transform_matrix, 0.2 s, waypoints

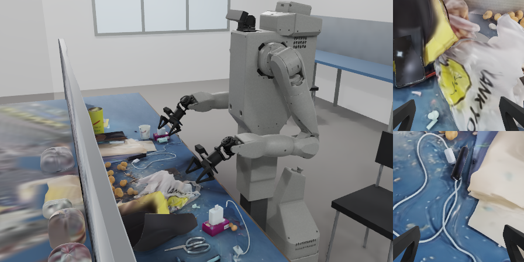R 426 -301 129, 73 20 -66, 40 -90 17, 87. L 476 293 132, 85 8 -51, 12 -99 4, 89. Camera 991 1684 879, -33 -88 -34, -93 36 0
right matrix: 0.558 0.400 0.727 0.426 0.383 -0.901 0.202 -0.301 0.736 0.166 -0.656 0.129; gripper: 0.087
left matrix: 0.506 0.124 0.853 0.476 0.101 -0.991 0.084 0.293 0.856 0.044 -0.514 0.132; gripper: 0.089

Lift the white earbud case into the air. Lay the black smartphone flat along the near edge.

right matrix: 0.563 0.548 0.619 0.425 0.544 -0.810 0.222 -0.331 0.622 0.212 -0.754 0.128; gripper: 0.084
left matrix: 0.537 0.174 0.825 0.486 0.150 -0.983 0.110 0.307 0.830 0.065 -0.554 0.127
